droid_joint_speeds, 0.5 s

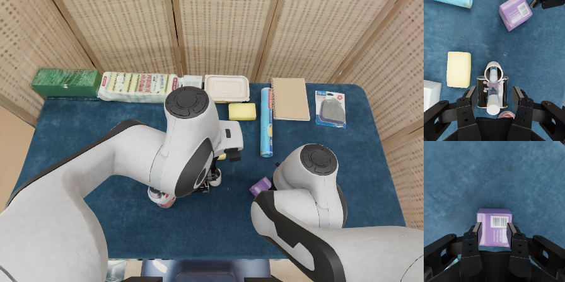R joints 13 -7 -11 -162 -4 155 102, 367 -228 107, 0 -1 -100, -63 78 -1, 36. L joints -7 -4 -24 -137 -11 137 14, 421 -22 218, 0 -12 -99, -99 -13 1, 50. Camera 222 -18 850, 39 -1 -92, 1 -100 2

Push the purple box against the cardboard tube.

[0.00, 0.00, 0.00, 0.00, 0.00, 0.00, 0.00, 0.58, 0.07, -0.47, 0.55, -0.29, -0.58, -0.24, 0.95, 0.00]
